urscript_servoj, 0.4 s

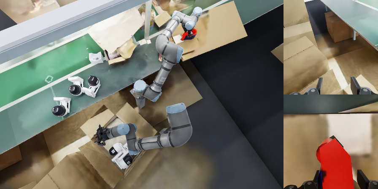R joints -249 -135 -53 -81 90 221, -784 -439 154, 0 0 -100, -35 -94 0, 62. L joints -116 -101 -115 2 93 6, 558 -129 305, 77 -32 -56, -46 -88 -12, 49. Camera 242 56 1419, -16 -21 -96, -78 62 0
servoj([-4.3437, -2.3600, -0.9294, -1.4180, 1.5728, 3.8605]) # right
rq_move(75) # right
servoj([-2.0225, -1.7583, -2.0007, 0.0299, 1.6189, 0.1134]) # left
rq_move(113) # left

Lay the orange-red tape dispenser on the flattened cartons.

servoj([-4.3706, -2.3974, -0.8691, -1.4516, 1.5745, 3.8527]) # right
rq_move(193) # right
rq_move(114) # left
